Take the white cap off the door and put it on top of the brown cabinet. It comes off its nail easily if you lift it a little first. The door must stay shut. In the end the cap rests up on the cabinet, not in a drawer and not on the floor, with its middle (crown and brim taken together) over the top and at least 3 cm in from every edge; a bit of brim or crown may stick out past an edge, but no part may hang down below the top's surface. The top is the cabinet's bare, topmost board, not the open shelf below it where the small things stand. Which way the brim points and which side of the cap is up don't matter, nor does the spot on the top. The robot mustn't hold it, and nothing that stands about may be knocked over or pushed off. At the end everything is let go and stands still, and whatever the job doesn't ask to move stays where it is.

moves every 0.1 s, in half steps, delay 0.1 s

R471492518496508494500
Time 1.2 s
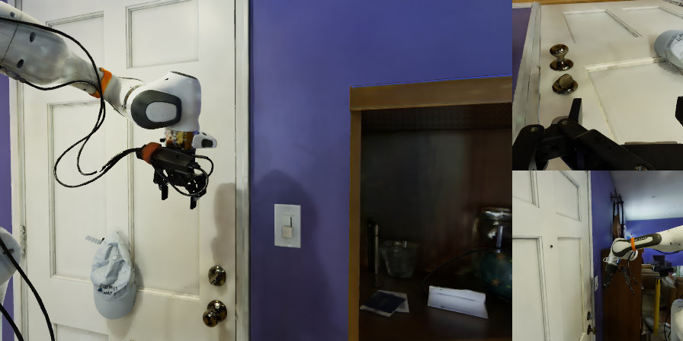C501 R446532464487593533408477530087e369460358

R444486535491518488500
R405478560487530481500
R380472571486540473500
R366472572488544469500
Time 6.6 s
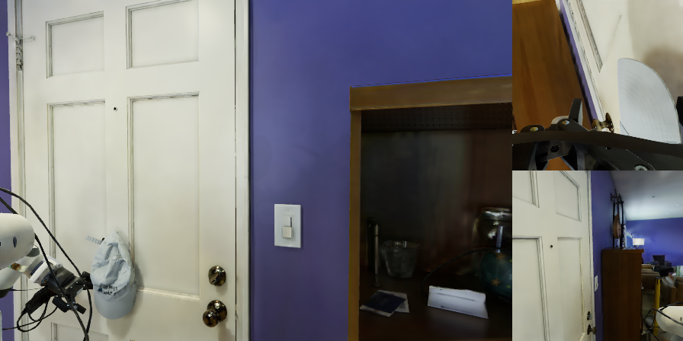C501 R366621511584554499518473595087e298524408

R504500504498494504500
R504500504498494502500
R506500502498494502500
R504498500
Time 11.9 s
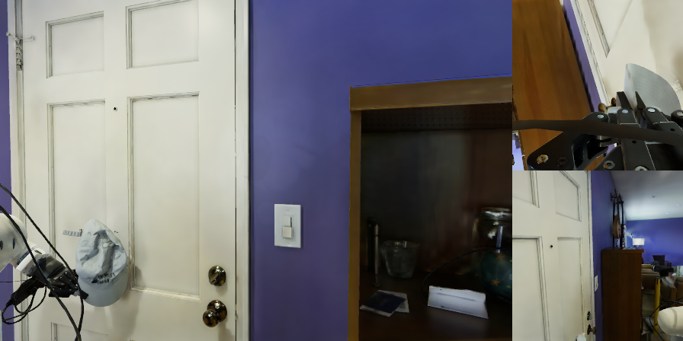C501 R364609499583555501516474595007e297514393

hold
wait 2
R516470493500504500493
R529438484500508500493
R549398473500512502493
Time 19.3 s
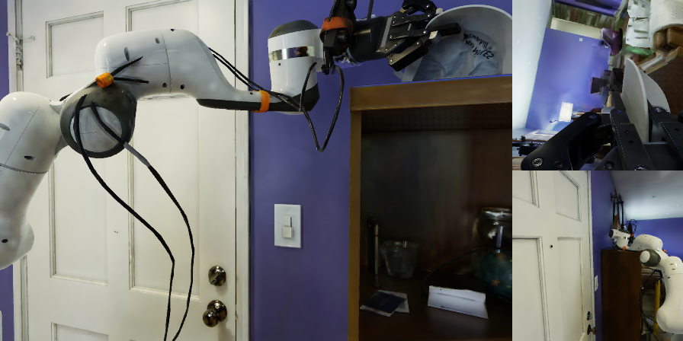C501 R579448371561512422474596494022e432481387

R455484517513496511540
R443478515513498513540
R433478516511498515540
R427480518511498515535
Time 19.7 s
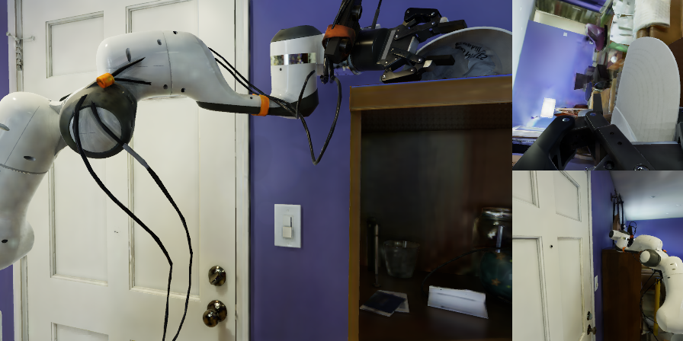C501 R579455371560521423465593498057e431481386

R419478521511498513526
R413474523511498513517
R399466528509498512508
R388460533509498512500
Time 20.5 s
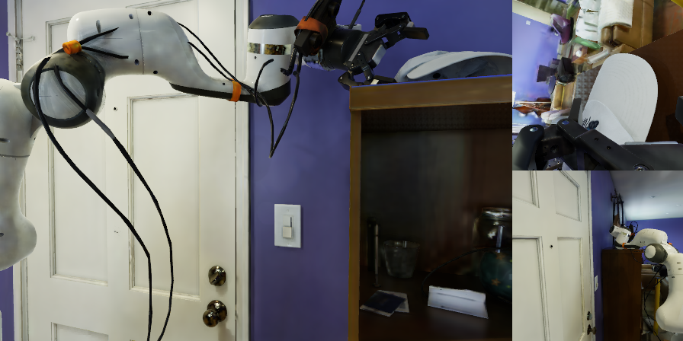C501 R563460375556538426448585504087e419470385

R398446530
R409450527
R419450525
R425452522504500494500
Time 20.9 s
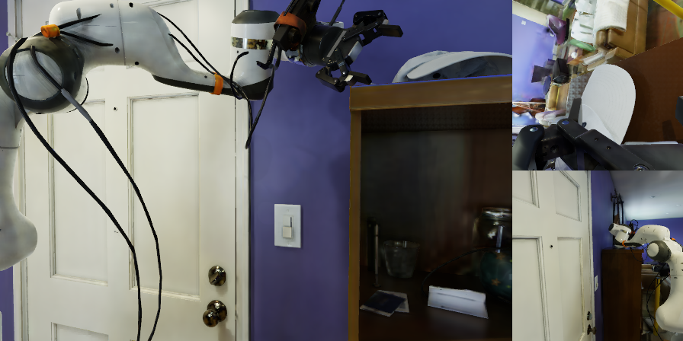C501 R554458377554539426446584504087e411465385

R431452522504500494500
R435452522504500492500
R437450522504500492500
R439450522504500492500
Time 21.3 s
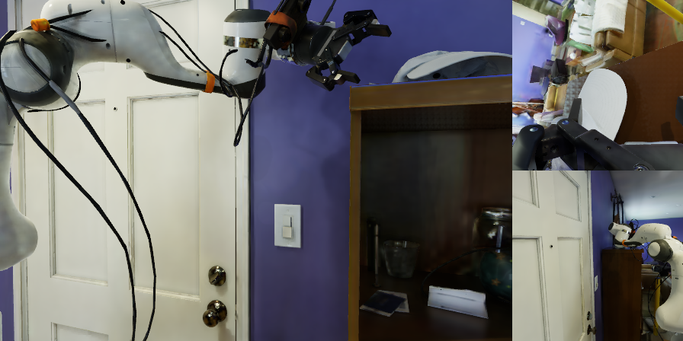C501 R550457378554539425445583504087e406464386

R441450519504500492500
R447452519504500492500
R453454517506500492500
R457456517506498492500
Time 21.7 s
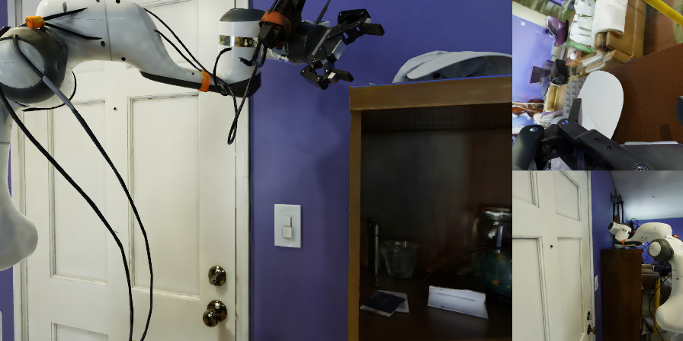C501 R548456378554539425445583504087e404463386

R459456514506500492500
R459456516504498492500
R463456514504498492500
R471464512502498492500
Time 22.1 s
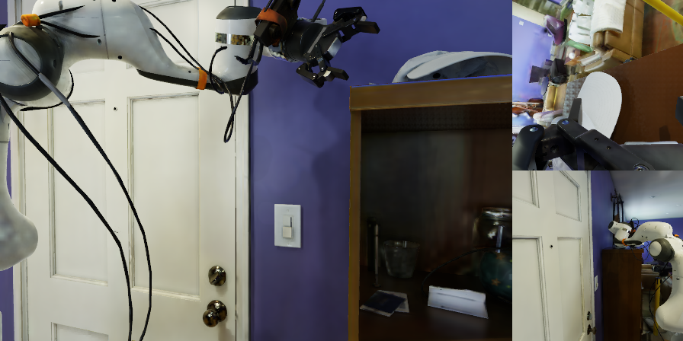C501 R545455379554540426445584505087e402462387

R484476507500500494500
R498490502
R508502500
R512504499
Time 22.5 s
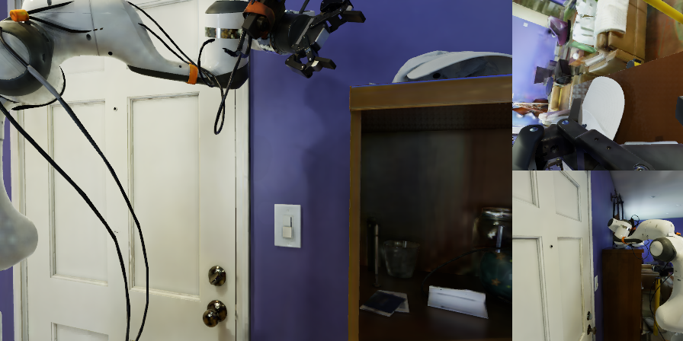C501 R541450381555538426447585505087e398461387

R512502499
R510498501
R508498504
R508498504
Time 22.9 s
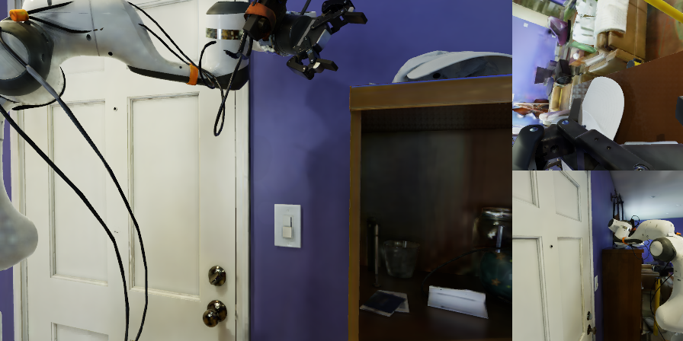C501 R542451380555538426448585505087e398461387

R506498504
R506496504
R504494504
R504494504
R502496504
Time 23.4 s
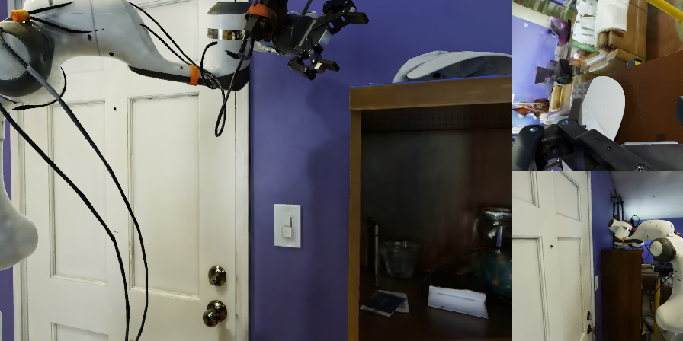C501 R542451380555538426448585505087e399461387

hold
hold
hold
hold
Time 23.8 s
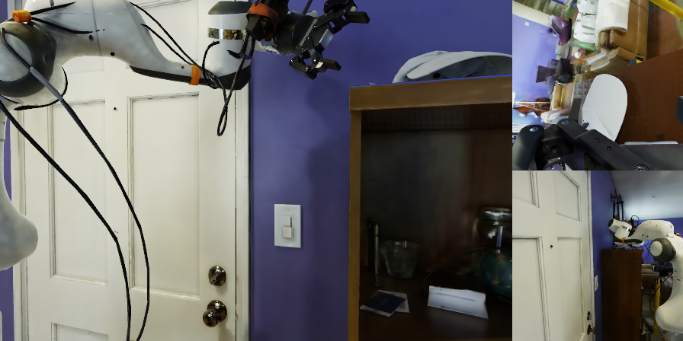C501 R543451381556538426448585505087e399461387

R496502498
R496502498
R496502498
R496502498
R496502498
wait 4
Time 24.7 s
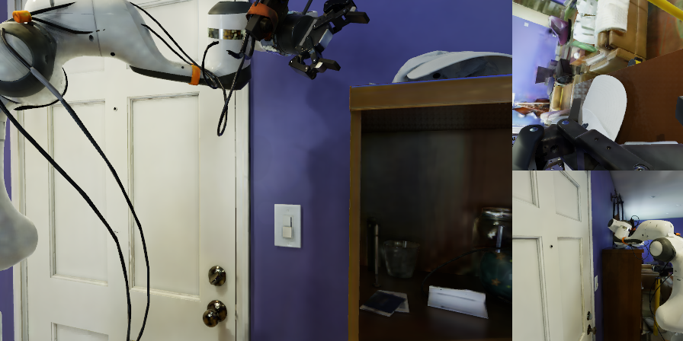C501 R543451380555538426448585505087e399461387

hold
hold
hold
hold
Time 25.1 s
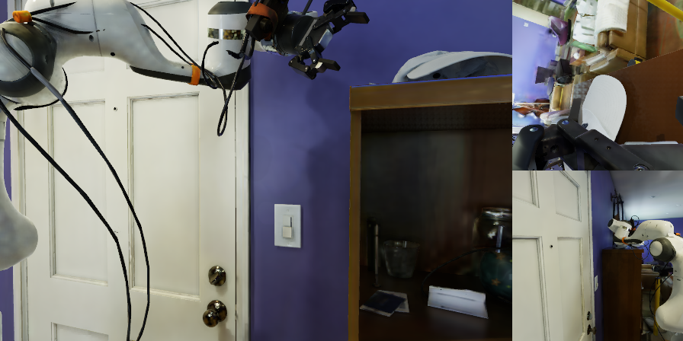C501 R543451380555538426448585505087e399461387

hold
hold
hold
hold
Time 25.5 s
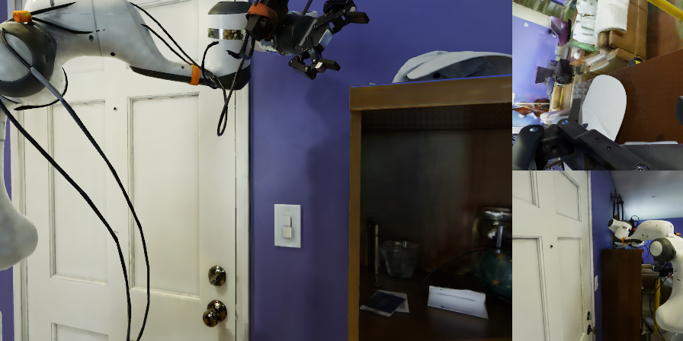C501 R543451380555538426448585505087e399461387

done
